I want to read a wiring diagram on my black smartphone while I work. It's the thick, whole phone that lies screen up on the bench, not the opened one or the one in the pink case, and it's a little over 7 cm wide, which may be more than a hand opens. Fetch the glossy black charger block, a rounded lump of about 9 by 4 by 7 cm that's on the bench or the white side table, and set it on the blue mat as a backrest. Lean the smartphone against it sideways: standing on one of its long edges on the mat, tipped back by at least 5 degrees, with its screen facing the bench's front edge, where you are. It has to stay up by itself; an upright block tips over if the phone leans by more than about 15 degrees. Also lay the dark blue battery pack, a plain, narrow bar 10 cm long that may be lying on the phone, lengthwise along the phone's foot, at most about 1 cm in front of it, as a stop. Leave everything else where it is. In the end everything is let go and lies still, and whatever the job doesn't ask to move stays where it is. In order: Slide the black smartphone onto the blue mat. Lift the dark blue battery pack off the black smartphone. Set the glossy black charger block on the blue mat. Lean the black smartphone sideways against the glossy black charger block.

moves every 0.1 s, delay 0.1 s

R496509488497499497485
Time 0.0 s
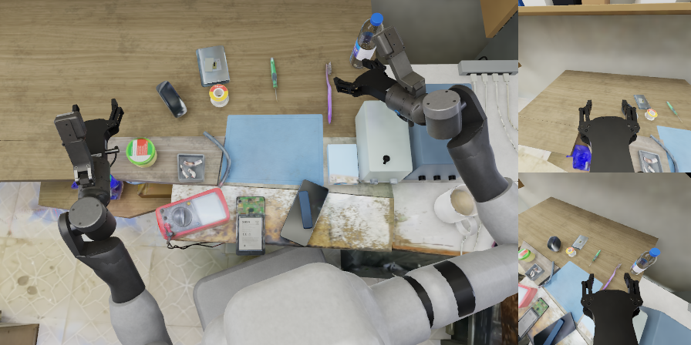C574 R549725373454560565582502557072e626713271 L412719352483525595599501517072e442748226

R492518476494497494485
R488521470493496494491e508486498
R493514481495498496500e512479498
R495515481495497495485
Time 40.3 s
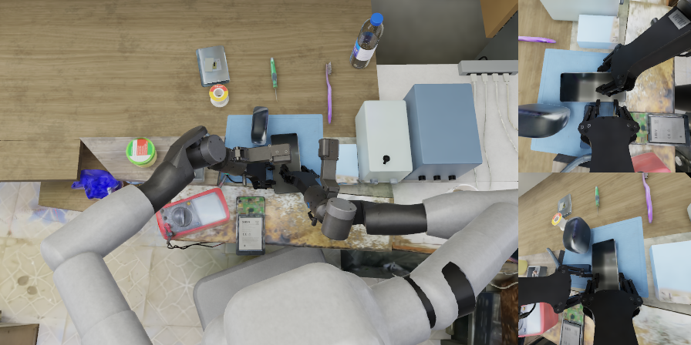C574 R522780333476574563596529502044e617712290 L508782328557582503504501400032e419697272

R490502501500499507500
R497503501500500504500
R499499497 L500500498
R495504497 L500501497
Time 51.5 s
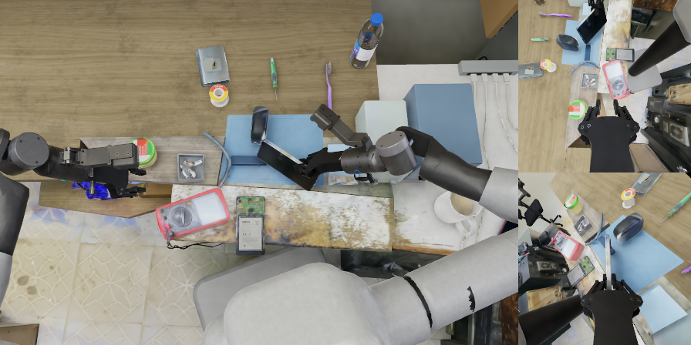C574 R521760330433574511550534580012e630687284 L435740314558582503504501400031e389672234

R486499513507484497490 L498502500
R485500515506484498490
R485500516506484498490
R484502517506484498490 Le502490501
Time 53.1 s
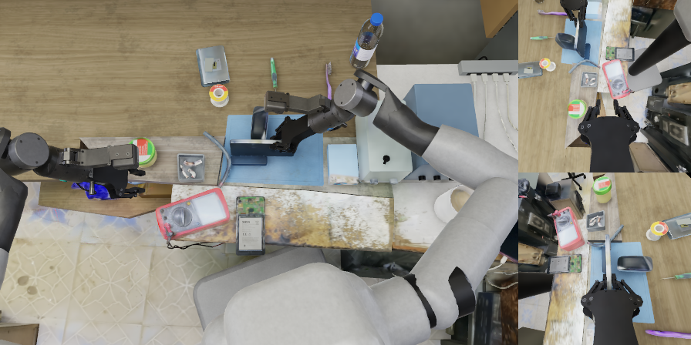C574 R507762343437577490503515599012e612702303 L435741314557582503504501400031e391665236

Le502492500
hold
hold
hold
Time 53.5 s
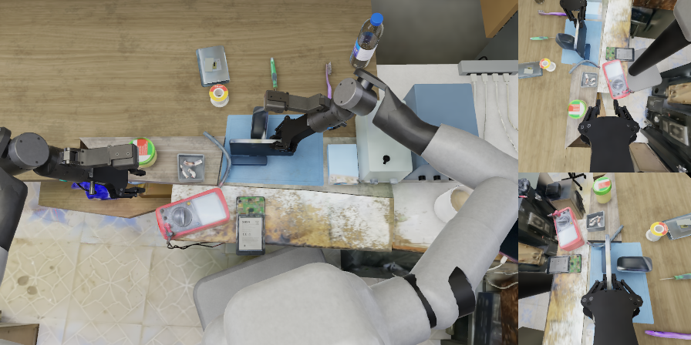C574 R507762343437577490503515599012e612702303 L435740314557582503504501400031e391663236

hold
hold
hold
hold
R500501503
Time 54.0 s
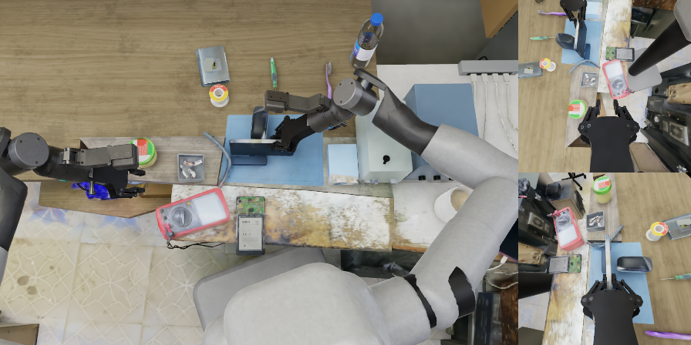C574 R507762343437577490503515599012e611702303 L435741314557582503504501400031e391663236

R499502505498500500490
R499502506497500500490
R499502507497500500490
R500502507
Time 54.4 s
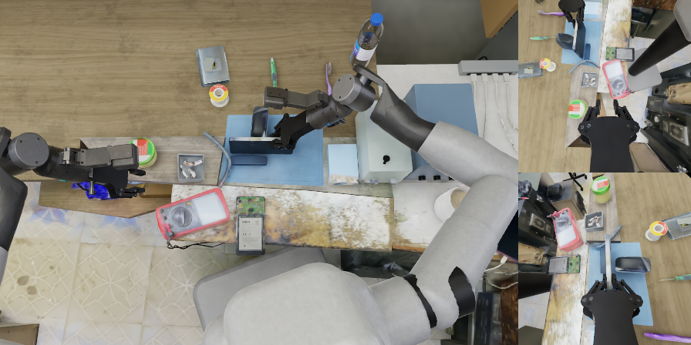C574 R506763346437577488503518598012e609703305 L435741314557582503504501400031e391663236

R499502506498500500490
R500505503
R500507501
R501507499
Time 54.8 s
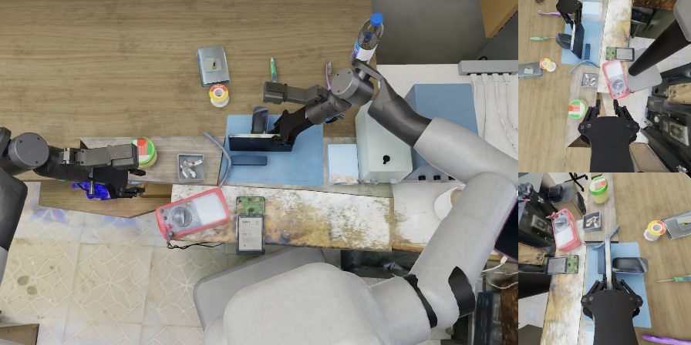C574 R506764348437576487502519598012e608703306 L435740314557582503504501400031e391663236

R500508499
R500508499
R501507498
R501507498
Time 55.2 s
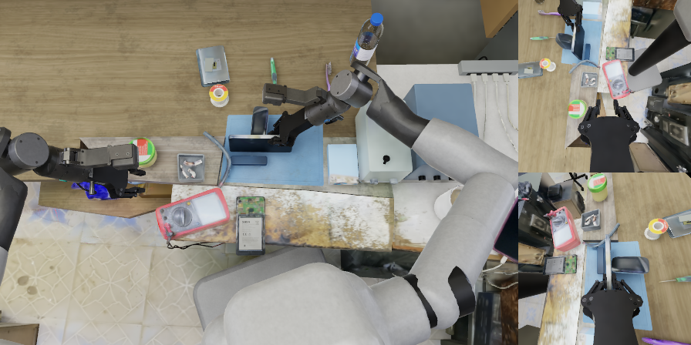C574 R506767347437576487502519598012e607704306 L435741314557582503504501400031e391663236

R501508499
R501508499
R501508499
R500508499
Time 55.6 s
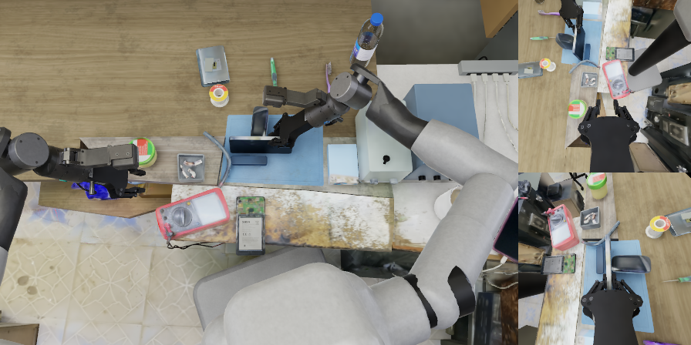C574 R506769348437576487502519598012e607705306 L435741314557582503504501400031e391663236

R500508499
R501505499
R501503499
R501503499
